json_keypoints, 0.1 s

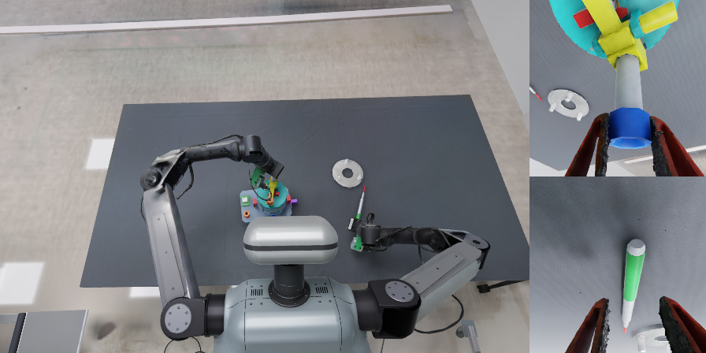R 298 -324 50, 39 -16 -91, 36 93 -1, 30. L 463 13 248, 15 -29 -94, 65 75 -12, 26. Camera 23 44 1189, 40 1 -92, -3 -100 -2
{"right": {"points": [251.1, -305.1, 158.2, 289.2, -347.5, 49.7, 307.4, -301.1, 49.5]}, "left": {"points": [444.8, 48.1, 361.2, 478.2, 30.5, 245.1, 448.6, -3.9, 250.8]}}

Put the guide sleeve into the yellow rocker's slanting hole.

{"right": {"points": [251.0, -305.0, 158.2, 289.2, -347.3, 49.7, 307.4, -301.2, 49.4]}, "left": {"points": [442.1, 50.1, 349.4, 466.8, 23.0, 234.7, 453.9, 7.9, 237.2]}}
